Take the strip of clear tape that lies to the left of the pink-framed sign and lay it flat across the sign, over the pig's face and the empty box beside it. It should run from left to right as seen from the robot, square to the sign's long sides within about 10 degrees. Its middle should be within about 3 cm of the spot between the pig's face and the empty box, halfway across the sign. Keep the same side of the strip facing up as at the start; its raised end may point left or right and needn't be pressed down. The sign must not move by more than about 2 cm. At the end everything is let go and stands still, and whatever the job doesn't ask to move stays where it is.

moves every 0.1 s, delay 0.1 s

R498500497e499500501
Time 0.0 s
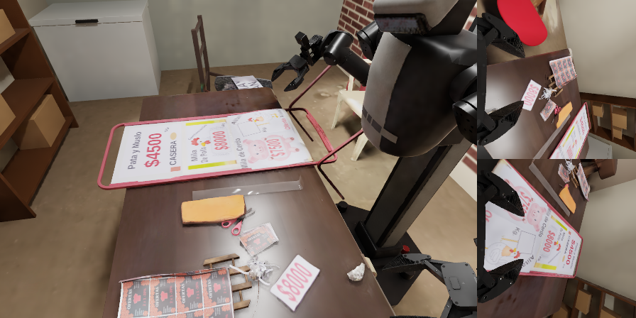C542 R540648529428558461449494586093e654632511 L572650308419556518523501597092e676633359

R491499490500496501500e496501504
R482498479500492503500e491501509
R474496467500489504500e486502513
R470497456500486505500e482501517
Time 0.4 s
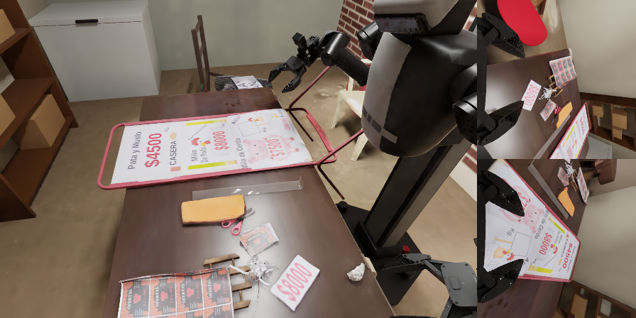C542 R535647524429556457444493582093e652633513 L572650308419556518523501597092e676633359

R467496446500482506500e478501520
R469497437500480505500e474500523
R473498429501479505500e471498524
R479501423501478505500e470496524
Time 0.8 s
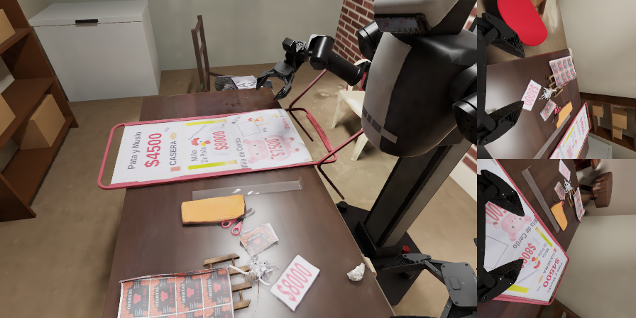C542 R523646501438551441426487566093e643632521 L572650308419556518523501597092e676633359

R488505420501477504500e469493525
R498510420501476503500e468490525
R509516423501477501500e468488525
R519522429502478499500e469485524
